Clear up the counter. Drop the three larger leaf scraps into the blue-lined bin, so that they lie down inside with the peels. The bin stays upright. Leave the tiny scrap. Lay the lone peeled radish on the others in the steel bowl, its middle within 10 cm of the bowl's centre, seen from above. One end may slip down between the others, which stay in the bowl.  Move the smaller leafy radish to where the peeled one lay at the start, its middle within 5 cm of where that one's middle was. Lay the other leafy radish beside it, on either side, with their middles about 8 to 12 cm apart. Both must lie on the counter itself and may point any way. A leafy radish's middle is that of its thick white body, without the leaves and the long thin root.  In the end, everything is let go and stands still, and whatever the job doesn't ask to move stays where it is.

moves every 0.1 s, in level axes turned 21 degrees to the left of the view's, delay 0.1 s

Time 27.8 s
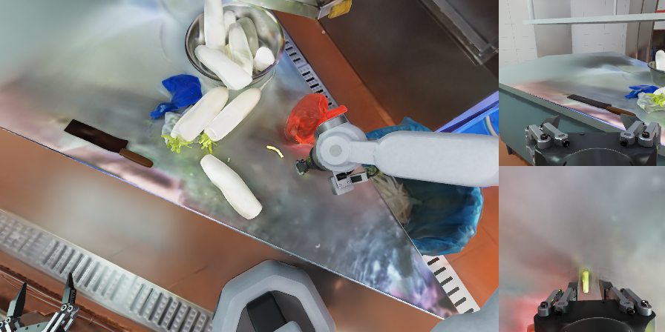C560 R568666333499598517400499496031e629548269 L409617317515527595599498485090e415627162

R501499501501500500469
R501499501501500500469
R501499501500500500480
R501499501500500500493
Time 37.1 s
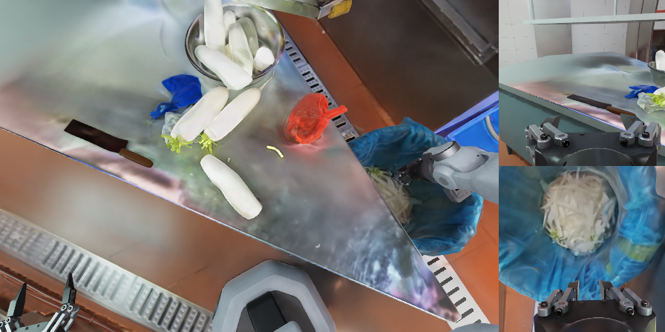C560 R644683305513598517406517470031e630530248 L409617317515527595599498485090e415627162

R467452516499495502500
R466452516499495501500e472460502
R464457514499495501500e472464502
R463462513499494502500
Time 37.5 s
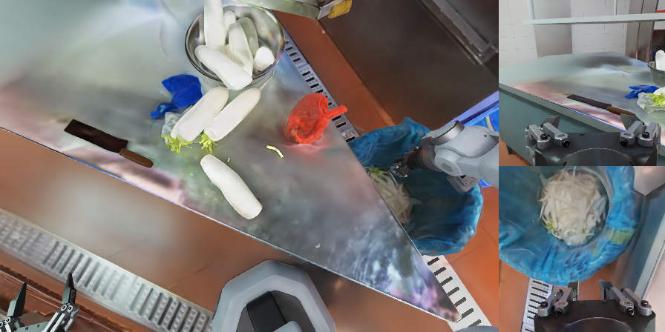C560 R631664311510598516408515463031e621515249 L409617317515527595599498485090e415627162

R465471509498495502500
R469476509499496501500
R467481507499496502500
R466484506499497503500e480484507
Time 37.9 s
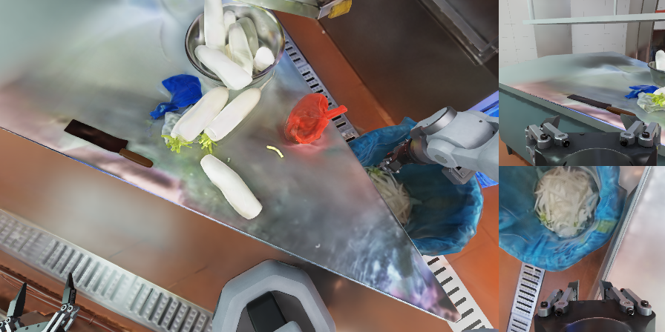C560 R618654314507599514410512458031e613507249 L409617317515527595599498485090e415627162

R464489505498497503500e478485512
R465494503498496502500
R463497502498496502500
R464498503498497502500e484493515
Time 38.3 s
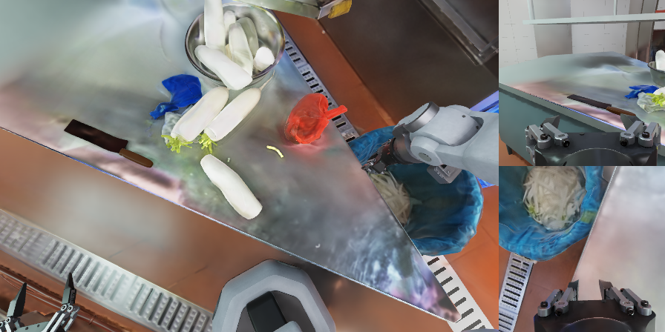C560 R604651315503599512411508454031e606503253 L409617317515527595599498485090e415627162

R464499506498496502500e479493519
R464499508498496501500
R464500510499496501500
R466500512499496501500
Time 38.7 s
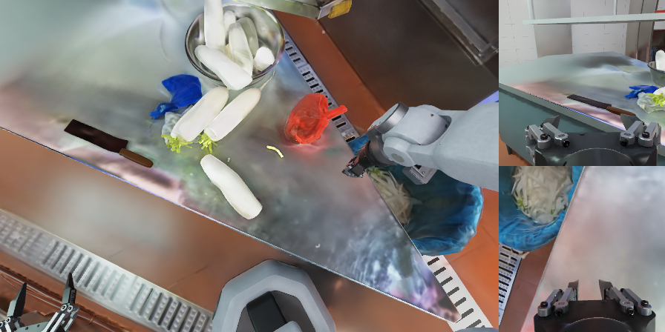C560 R589650319500600510413505450031e599501260 L409617317515527595599498485090e415627162

R468500515499496500500e473497525
R470499520499496499500e467495527
R471500523499496498500
R472501524500497498500
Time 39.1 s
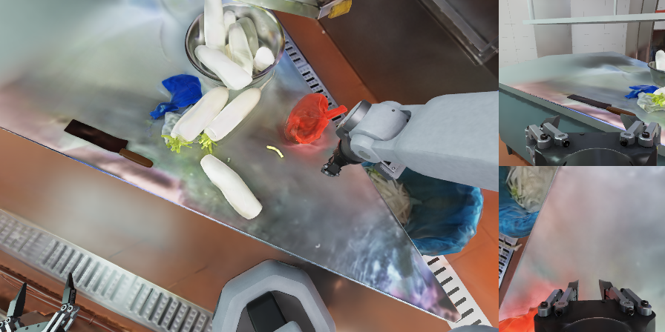C560 R576650325501600508416505446031e589501270 L409617317515527595599498485090e415627162

R474501527501497497500
R476501528500496497500e466502523
R477501529501496497500e465503522
R478500531501497497500
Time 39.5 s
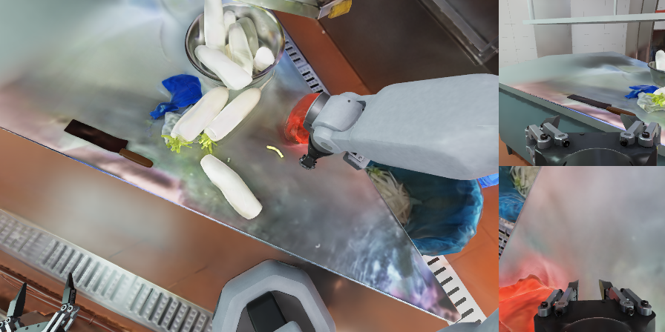C560 R566651336504600508419508442031e578503279 L409617317515527595599498485090e415627162

R478502531501497497500
R478502531501497497500
R487501519500498498500
R489502517501498498500
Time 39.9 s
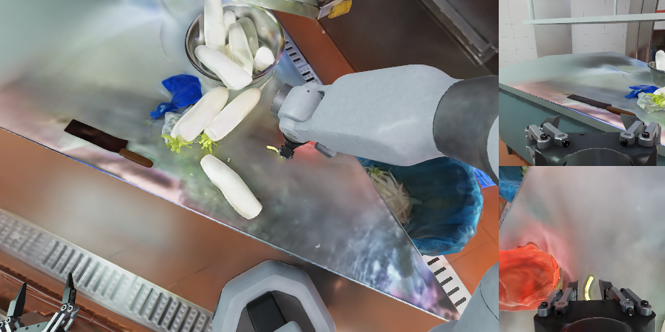C560 R559652346508599509421512439031e569506286 L409617317515527595599498485090e415627162

R489505518500498498500
R489504514e496509510
R494504513500498499500e500509508
R495505512
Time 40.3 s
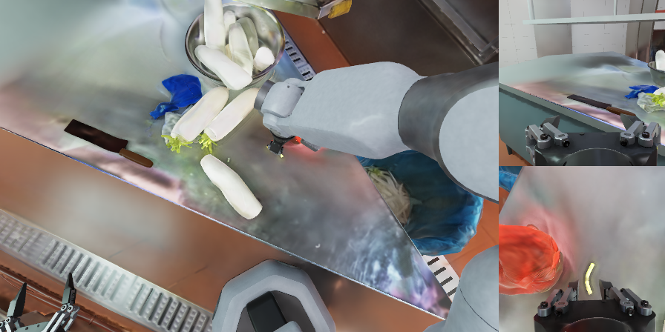C560 R556654351510599509423514438031e566509290 L409617317515527595599498485090e415627162

R494506510500498499500
R496506507
R498506506
R500505505
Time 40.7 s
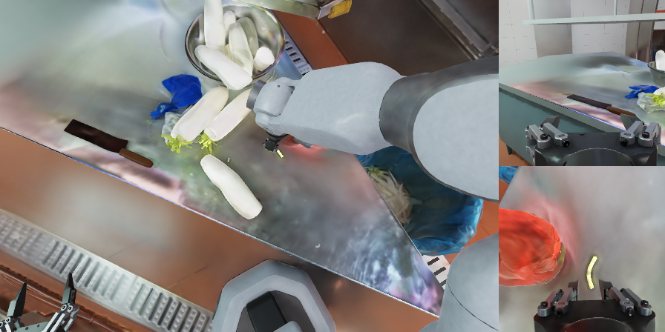C560 R555657354511599509424514436031e565512292 L409617317515527595599498485090e415627162

R499503504500499500500
R499504504
R499505504500498500500e505506504
R499505503e506505503
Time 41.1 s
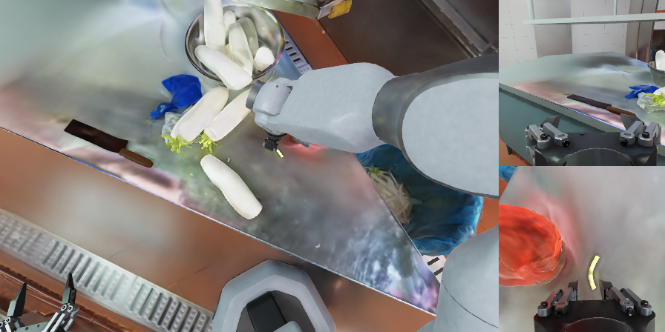C560 R555659355511599509425514435031e565514294 L409617317515527595599498485090e415627162

R500502502
hold
hold
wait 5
R501502498
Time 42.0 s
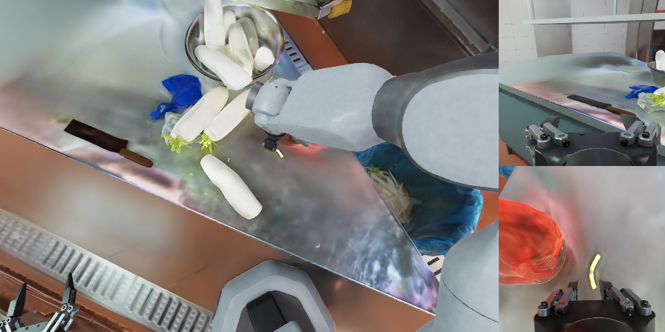C560 R555660355511599509425514435031e566515295 L409617317515527595599498485090e415627162

R502504497
R501504497
R502505496
R503506496
R503505496
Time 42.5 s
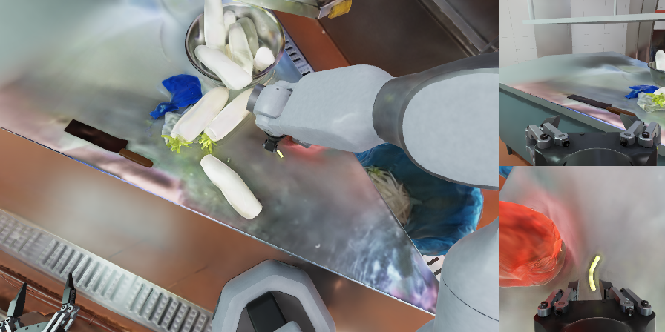C560 R555661355511599509426514435031e567515295 L409617317515527595599498485090e415627162

R502505496
R503506496
R503505496
R502505498
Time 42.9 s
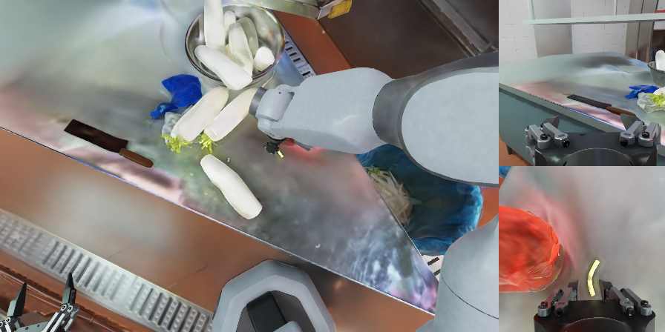C560 R556663353511599509426514435031e567516295 L409617317515527595599498485090e415627162

R500506499
R500506499
R500506500
R500507501
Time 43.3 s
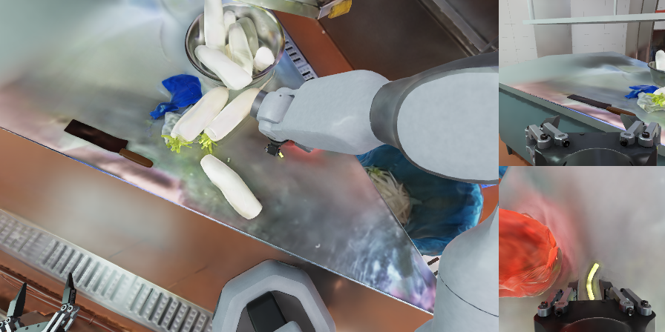C560 R556665353511599509426514435031e567517296 L409617317515527595599498485090e415627162

R500506501e505505503
R500505500e506505502
R500500500
hold
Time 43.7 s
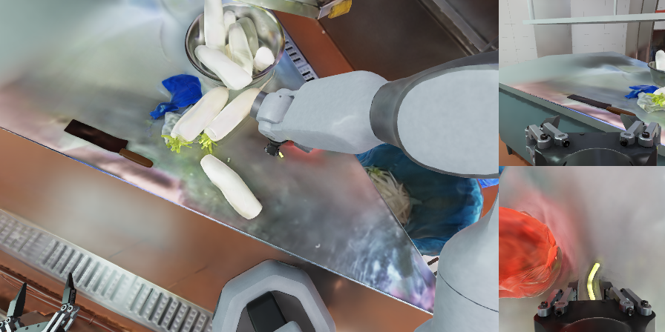C560 R556666354511599509426515435031e568518297 L409617317515527595599498485090e415627162

hold
hold
R500500500500500500469
R500501500500500500469
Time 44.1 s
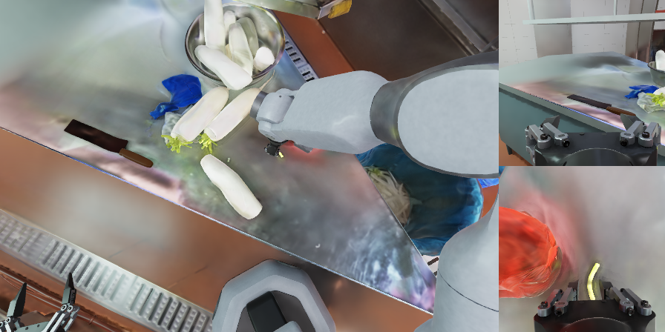C560 R556666354511599509426514435020e568518297 L409617317515527595599498485090e415627162

R500501500500500500480
R500500500500500500487
R500500500500500500487
R500500500500500500487
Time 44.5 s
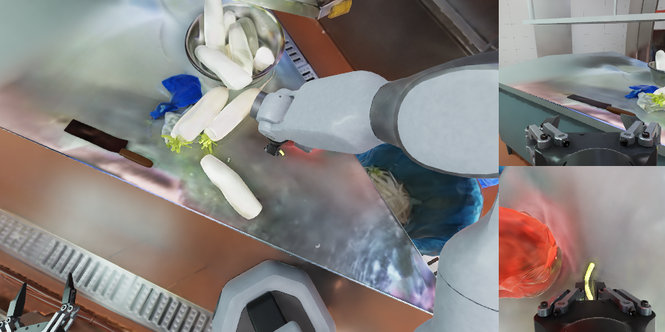C560 R556666354511599509426514435013e569517295 L409617317515527595599498485090e415627162

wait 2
R501487496501498500490
R502474492502496499490
R509468485502496500490
R516470477502496500490
R523478474502498501490
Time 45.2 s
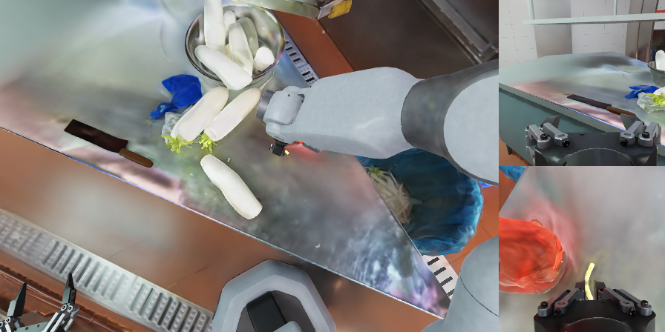C560 R560655348511599513430517431013e573510288 L409617317515527595599498485090e415627162

R523485475
R526492474501500501490e513484477
R526495476501500502490e511486478
R529497475501501502490
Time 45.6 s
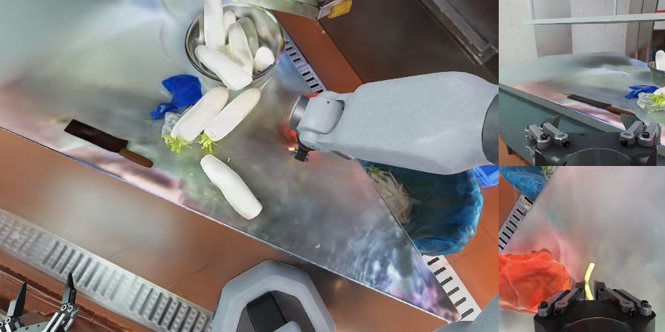C560 R570651339509599515430517430013e580503278 L409617317515527595599498485090e415627162

R530497478
R531498480502503501490
R531498483502504502490
R533499485502505502490
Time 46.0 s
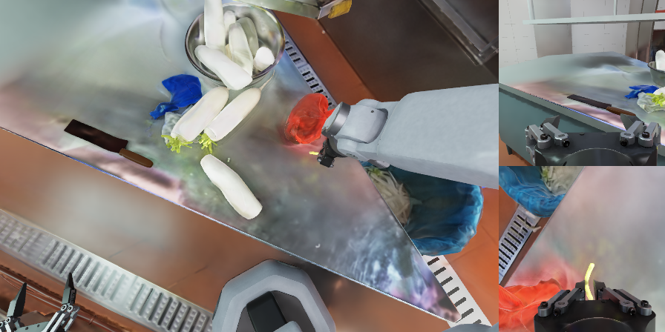C560 R583650331507598517428517433013e588500270 L409617317515527595599498485090e415627162

R533499488503505502490
R534500490504506502490
R534501491504507502490
R535501493504507502490
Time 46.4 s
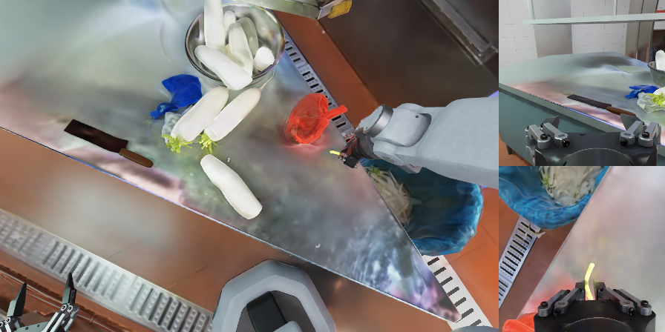C560 R597651327506598521422518440013e596501263 L409617317515527595599498485090e415627162

R535501495504507502490
R535504496504507501490
R535507497504507501490
R534512496504507501490
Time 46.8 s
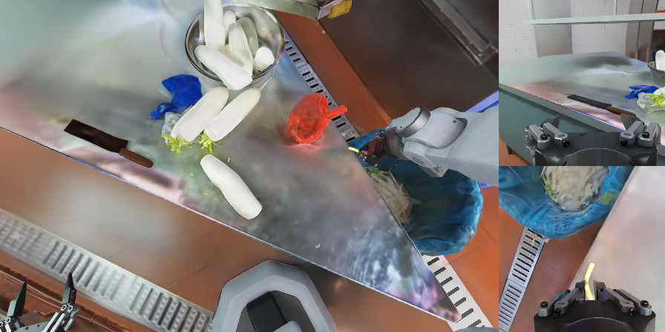C560 R610653325506597525416519449013e603503258 L409617317515527595599498485090e415627162

R533515496504507501490
R530519494504506502490
R529522493504505501490
R528524492503505501490
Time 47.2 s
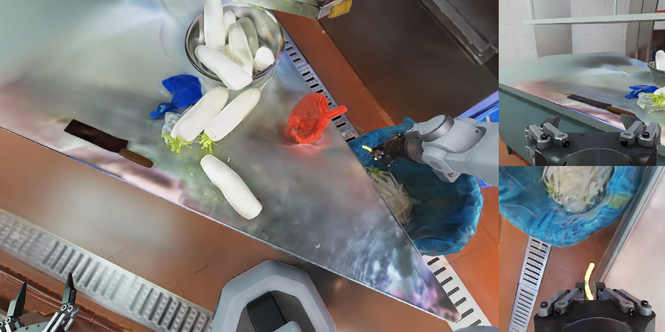C560 R623660323506595531412520457013e611509257 L409617317515527595599498485090e415627162

R525525493502504501490
R526526493503504501490
R524527493503504501490
R524528491502504501490e515523505
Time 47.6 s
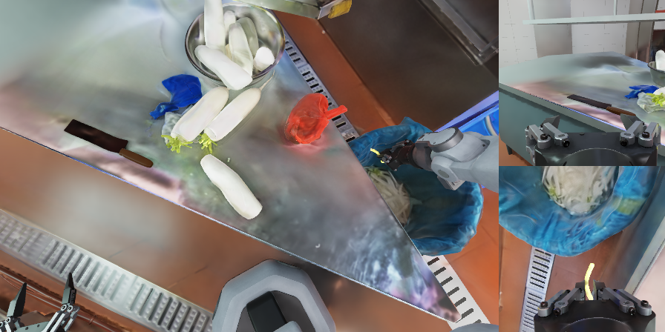C560 R632671320506594534409519463013e619518258 L409617317515527595599498485090e415627162

R522527493503504500490e514523505
R523528492503504500490
R520529492502503501490
R521529492502503501490
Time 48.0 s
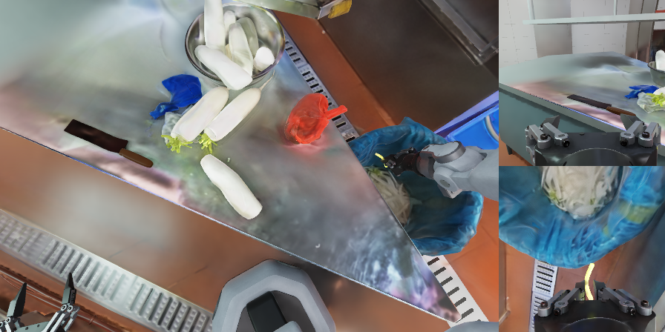C560 R641683317507593537407519468013e626528258 L409617317515527595599498485090e415627162

R520529494503503501490
R520530494503503500490
R519529494503503500490
R518529495503503501490e513531493
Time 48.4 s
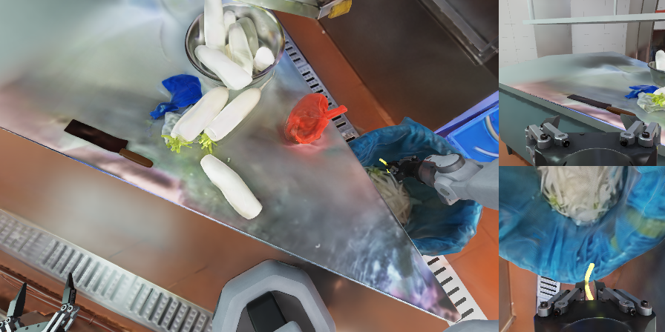C560 R648695313507591540406519472013e633541255 L409617317515527595599498485090e415627162

R519529495502503501490e513532491
R519529494502502500490
R519530494503502500490
R519530493503503501490
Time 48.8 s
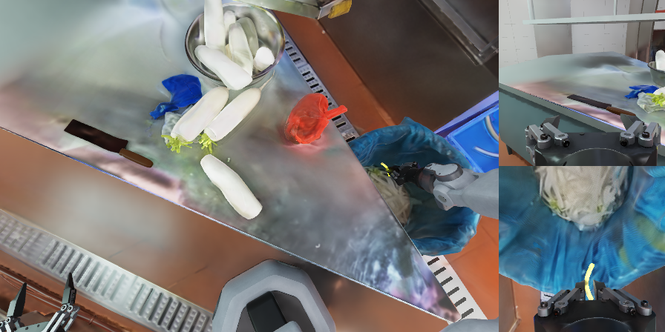C560 R655708311507590543405519475013e638556246 L409617317515527595599498485090e415627162

R519529494503504501490
R520528496503504500490
R520528497503504501490
R519526500504504501490e494555459
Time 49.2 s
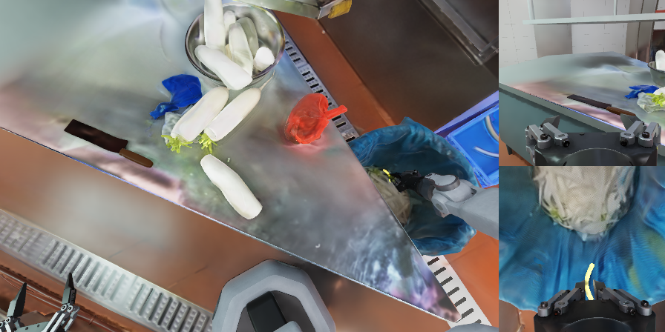C560 R661721306507589544404518479013e641576228 L409617317515527595599498485090e415627162

R520525501504504501490
R520527498504504501490
R521528497503503500490
R512517498
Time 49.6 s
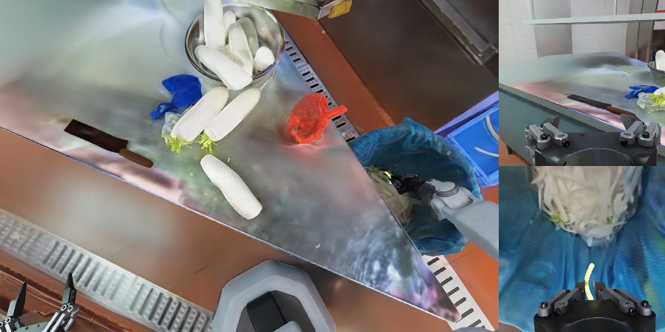C560 R668733304508587548403518483013e638594218 L409617317515527595599498485090e415627162

R511513499502502500490
R511515500503501500490
R508515496
R508510499501502500490
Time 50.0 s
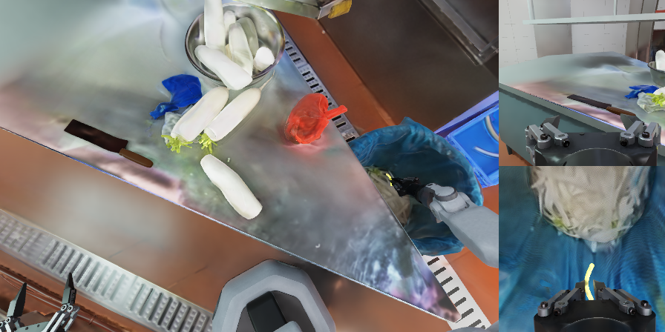C560 R672739302509587549403518485013e635603218 L409617317515527595599498485090e415627162

R508508502
R506509500
R505508500501501501490
R505506501
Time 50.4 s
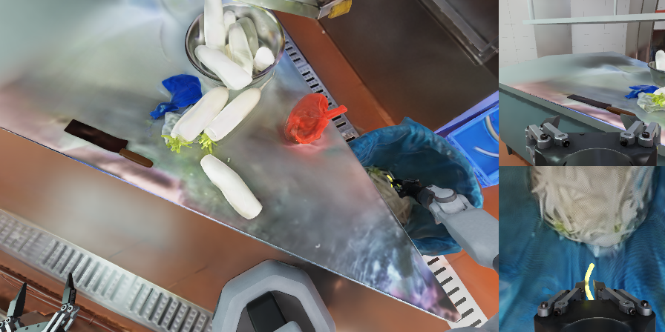C560 R674742302509586550402517487013e633607218 L409617317515527595599498485090e415627162

R504506500
R503503501
R502503502501501500490
R503504502
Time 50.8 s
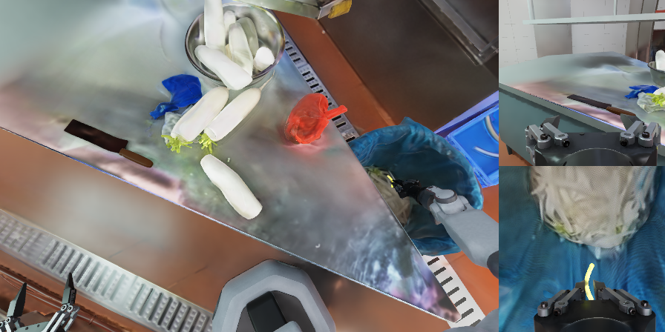C560 R676744301509586550402517488013e631610219 L409617317515527595599498485090e415627162

R502505501
R502502502501500500520
R500500502501500500520
R499499502501500500516
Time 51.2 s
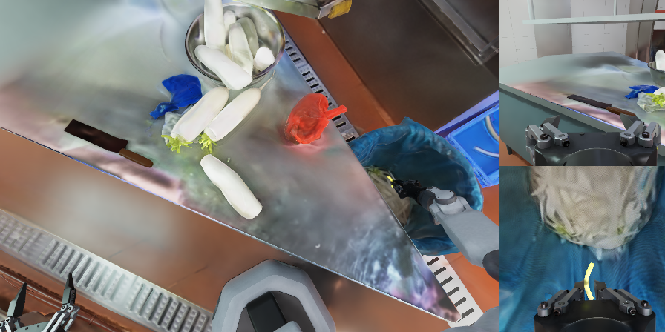C560 R677746301509586551402517489027e630612220 L409617317515527595599498485090e415627162

R499499502
R499499502
R499499503
R500499502
